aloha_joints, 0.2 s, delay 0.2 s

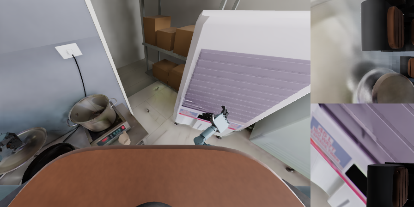R joints 111 -89 30 36 -67 -102 -15, 461 -459 309, 68 20 -71, -22 97 7, 144, tips -79 -43 124, -125 -203 92, -100 -217 86, -14 -81 62, 5 -92 53. L joints -121 2 8 83 41 -54 30, 210 892 342, -26 1 -96, 40 91 -10, 30, tips -72 80 103, -75 121 111, -50 128 109, -12 82 61, 8 92 54. Torso joints 27. Base. Camera 63 -2 929, 64 1 -77, 0 -100 -1
[-2.108, 0.040, 0.142, 1.455, 0.710, -0.938, 0.522, 0.20, -0.072, 0.080, 0.103, -0.075, 0.121, 0.111, -0.050, 0.128, 0.109, -0.012, 0.082, 0.061, 0.008, 0.092, 0.054, 1.936, -1.559, 0.520, 0.627, -1.165, -1.785, -0.267, 1.00, -0.079, -0.043, 0.124, -0.125, -0.203, 0.092, -0.100, -0.217, 0.086, -0.014, -0.081, 0.062, 0.005, -0.092, 0.053, 0.027, 0.000, 0.000, 0.000]

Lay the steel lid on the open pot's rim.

[-1.797, -0.176, 0.310, 1.245, 0.754, -1.259, 0.150, 0.00, -0.071, 0.080, 0.102, -0.074, 0.121, 0.111, -0.050, 0.128, 0.108, -0.012, 0.082, 0.061, 0.008, 0.092, 0.054, 1.936, -1.559, 0.520, 0.627, -1.165, -1.785, -0.267, 1.00, -0.079, -0.043, 0.124, -0.125, -0.204, 0.091, -0.101, -0.217, 0.086, -0.014, -0.082, 0.062, 0.005, -0.092, 0.053, 0.027, 0.000, 0.000, 0.000]
